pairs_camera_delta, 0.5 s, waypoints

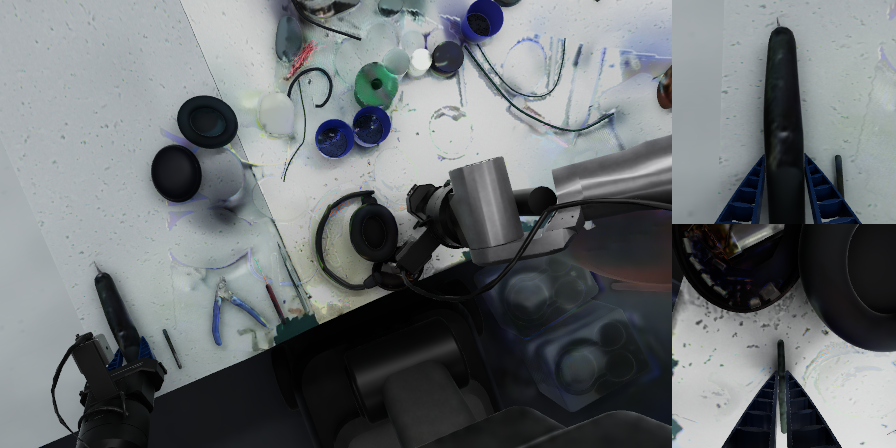R 163 -22 844, -7 -1 100, -80 -60 -6, 6. L -344 210 804, -26 -46 85, 92 -39 7, 35. Camera 843, 7 1 -100

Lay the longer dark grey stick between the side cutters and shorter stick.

R: position x=+0 y=+0 z=+1 rotation rx=+0.0 ry=+0.0 rz=-0.4 grip=+17 | L: position x=+1 y=-3 z=+1 rotation rx=+0.3 ry=-0.2 rz=+0.0 grip=+21
